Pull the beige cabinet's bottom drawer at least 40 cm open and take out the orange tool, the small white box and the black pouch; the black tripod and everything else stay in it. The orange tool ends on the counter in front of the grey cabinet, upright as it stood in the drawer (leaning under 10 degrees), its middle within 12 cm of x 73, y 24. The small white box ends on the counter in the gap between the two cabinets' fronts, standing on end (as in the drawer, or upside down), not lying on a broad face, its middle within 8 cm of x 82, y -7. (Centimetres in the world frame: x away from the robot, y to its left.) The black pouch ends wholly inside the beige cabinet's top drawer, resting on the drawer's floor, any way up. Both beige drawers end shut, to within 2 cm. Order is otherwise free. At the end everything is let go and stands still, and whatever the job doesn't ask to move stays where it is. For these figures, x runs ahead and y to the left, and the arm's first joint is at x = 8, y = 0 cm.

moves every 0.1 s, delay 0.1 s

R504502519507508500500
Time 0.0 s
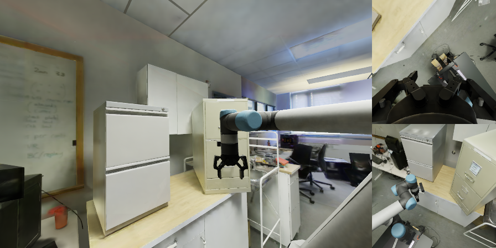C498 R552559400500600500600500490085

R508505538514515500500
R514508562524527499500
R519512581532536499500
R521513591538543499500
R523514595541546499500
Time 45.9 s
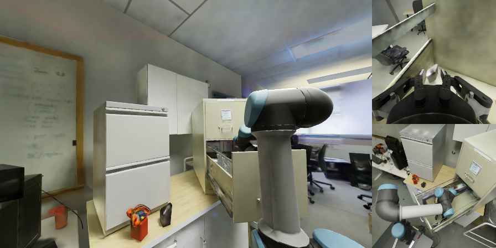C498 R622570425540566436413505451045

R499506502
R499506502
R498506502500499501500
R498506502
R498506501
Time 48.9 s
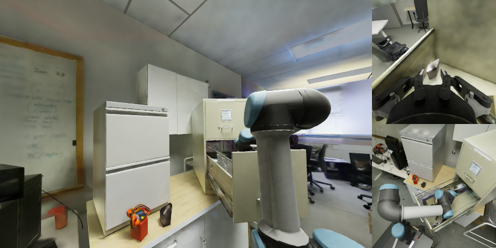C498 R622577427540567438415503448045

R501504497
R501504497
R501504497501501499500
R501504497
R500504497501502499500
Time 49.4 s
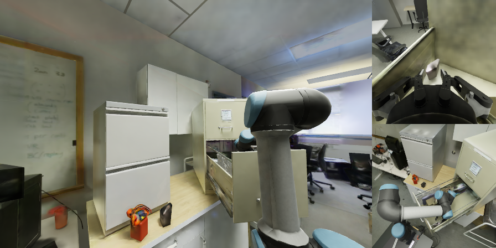C498 R622578426540567438414503448045

R500504497
R500504497501502498500
R500504497501502498500
R500504497
R500504497501502498500
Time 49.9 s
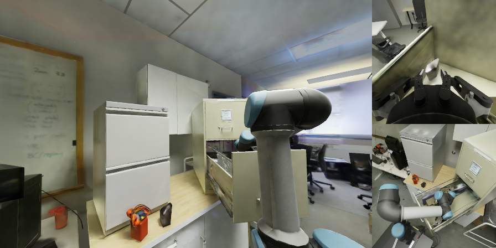C498 R623579425540567438414504450045

R500503497
R500503497501502498500
R500504497502502498500
R500504497502502498500
R499504497502502498500
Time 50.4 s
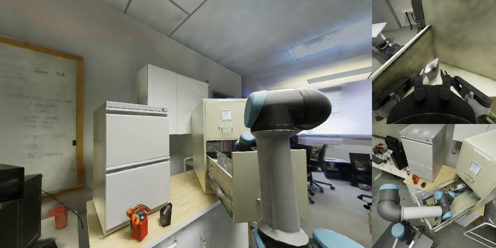C498 R623580425540567438413506452045

R499504497
R500503497
R500503496501502499500
R500503496
R500503496501502498500
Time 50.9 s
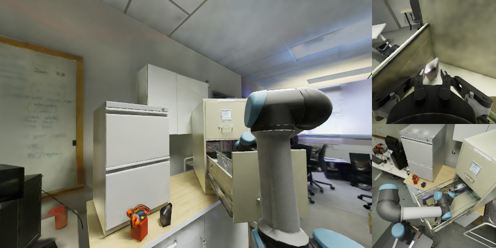C498 R623581424540568438412508453045

R500503496
R499503496
R500503495501502498500
R500502495
R500502495
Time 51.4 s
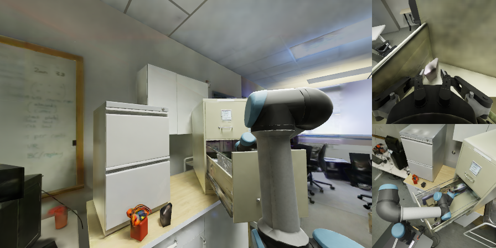C498 R623582423540567438411510455045

R500502495
R500502495501501499500
R500502495
R500502495501501499500
R500501495
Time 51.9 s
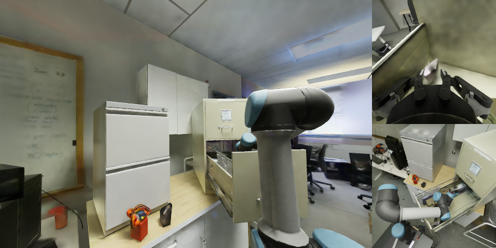C498 R623582422540567438411511456045

R500501495501501499500
R500501495
R500502495501502499500
R500502496
R500501497
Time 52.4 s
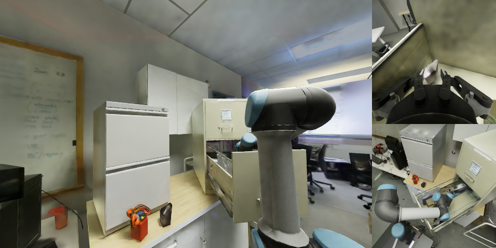C498 R623582421540567438411512457045

R500501498
R500501498
hold
hold
hold
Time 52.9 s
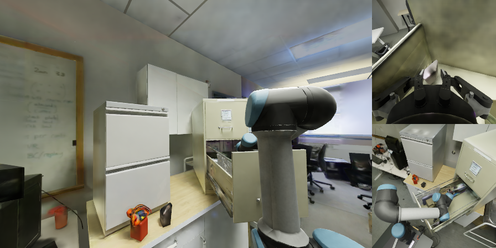C498 R623583420539568438410513458045

hold
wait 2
R500501500500500500460
R500501500500500500460
R500501500500500500460
hold
